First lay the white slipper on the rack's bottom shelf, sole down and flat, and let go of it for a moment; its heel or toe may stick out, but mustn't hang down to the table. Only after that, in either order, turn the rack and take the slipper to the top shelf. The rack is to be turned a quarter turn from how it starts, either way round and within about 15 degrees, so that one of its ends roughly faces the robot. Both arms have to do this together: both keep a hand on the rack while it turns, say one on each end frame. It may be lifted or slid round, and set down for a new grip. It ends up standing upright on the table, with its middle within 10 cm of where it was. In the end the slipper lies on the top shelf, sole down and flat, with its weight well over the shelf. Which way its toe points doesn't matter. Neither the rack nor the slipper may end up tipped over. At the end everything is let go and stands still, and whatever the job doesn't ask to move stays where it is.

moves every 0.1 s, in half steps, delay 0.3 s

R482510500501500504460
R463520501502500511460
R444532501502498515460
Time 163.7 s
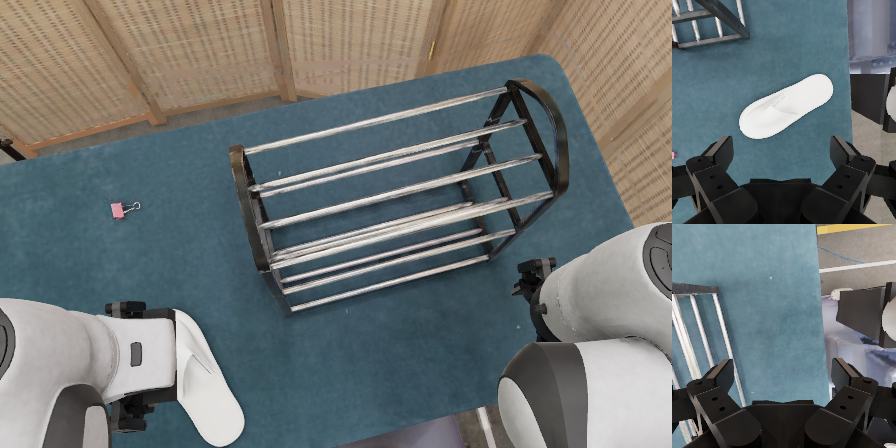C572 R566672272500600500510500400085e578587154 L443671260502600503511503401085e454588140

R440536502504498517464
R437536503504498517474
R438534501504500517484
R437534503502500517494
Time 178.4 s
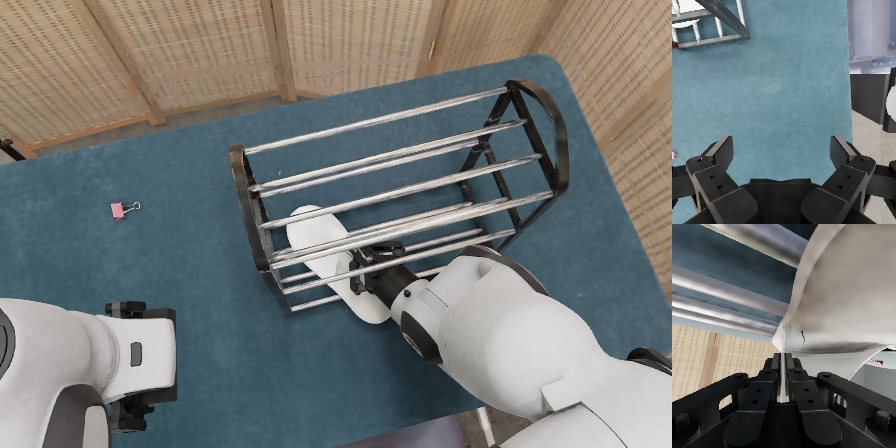C572 R510733319443540572427516433004e552597236 L443671260502600503511503401085e454588140

hold
hold
hold
hold
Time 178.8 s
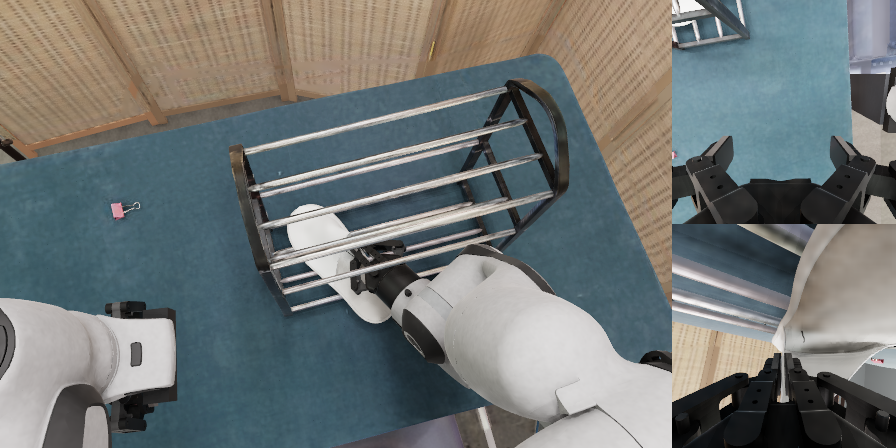C572 R511731319443540572427516434004e553596236 L443671260502600503511503401085e454588140

hold
R506492483500492500496
R515484465500484500496
R529476447500476500496
R537476443500472500496
R533478440500470502496
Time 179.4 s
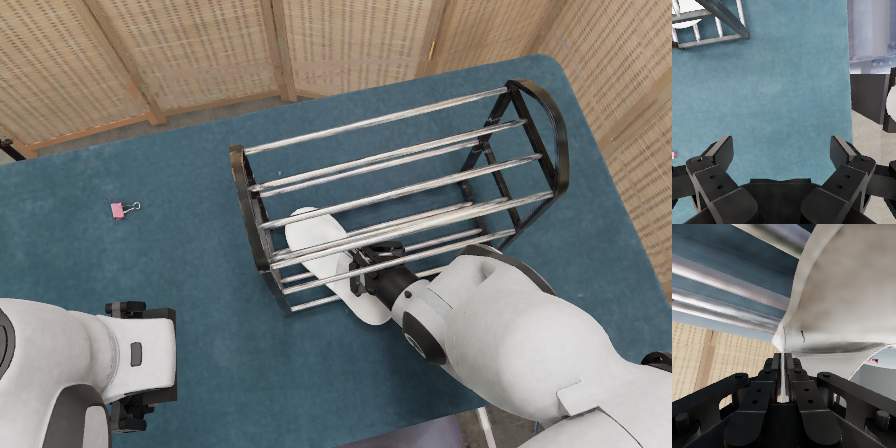C572 R510731317440540569430516431004e554596235 L443671260502600503511503401085e454588140

R531478442500470502496
R529472441500470502496
R528468443498470501496
R528462445498472500496
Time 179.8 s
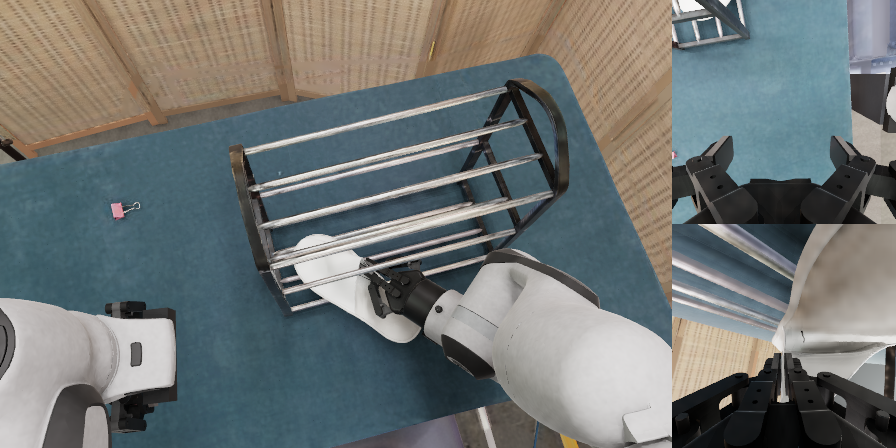C572 R517727305428540556445516418004e561591230 L443671260502600503511503401085e454588140

R525458447500474500496
R523448448500474500496
R523440448500474502496
R525424450498472500496
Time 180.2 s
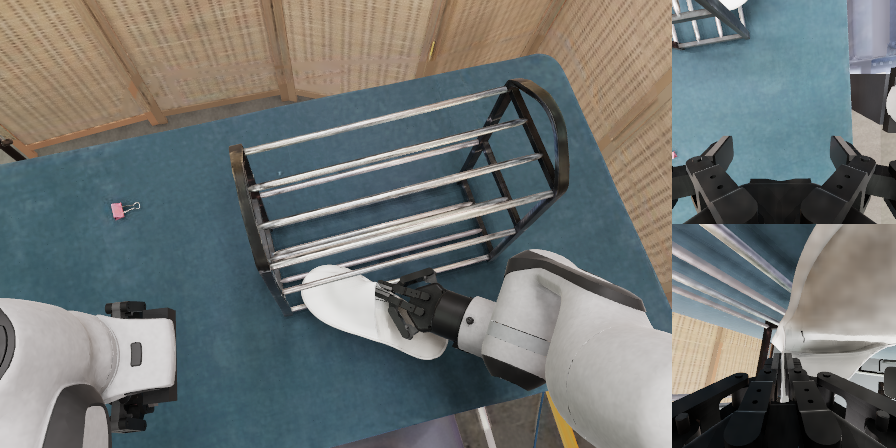C572 R522720294418541539464516408004e568586222 L443671260502600503511503401085e454588140

R521412448498472500496
R519402455498474500496
R516400459500476500496
R514398468500478500496
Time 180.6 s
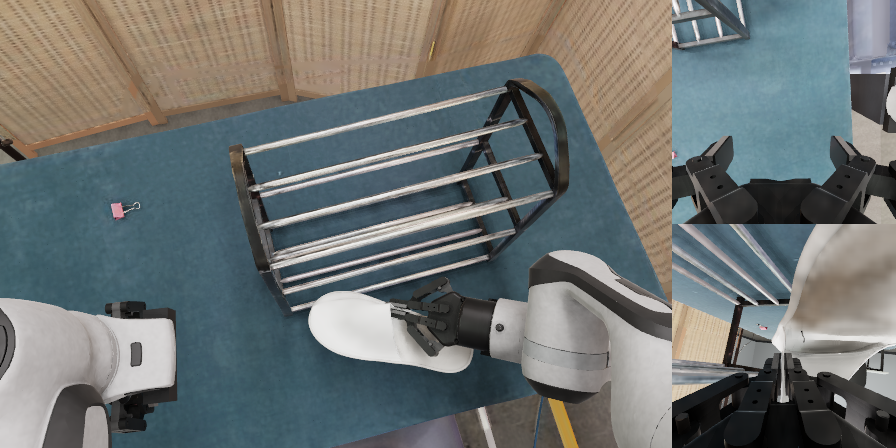C572 R526707283411540522483516403004e576581206 L443671260502600503511503401085e454588140

R508396475498482500496
R505394489498484500496
R503394497498484500496
R497398512498488500496
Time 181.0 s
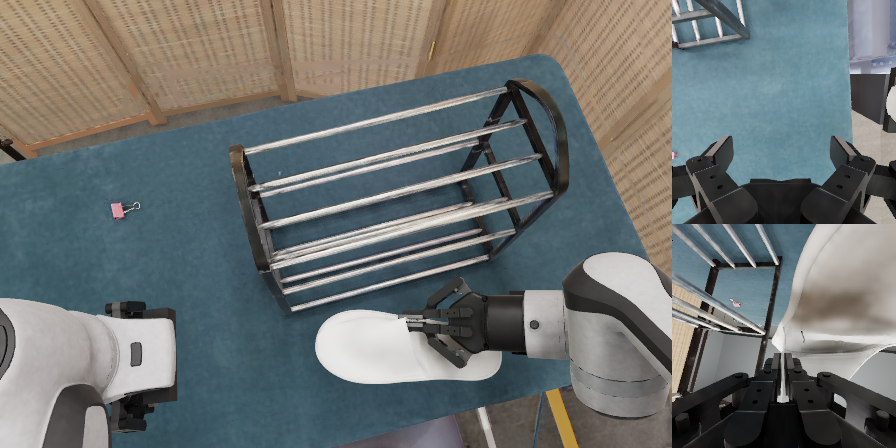C572 R528685276409540507500516401004e583580184 L443671260502600503511503401085e454588140

R494400523500490498496
R489414534500494498496
R488424540
R487446546
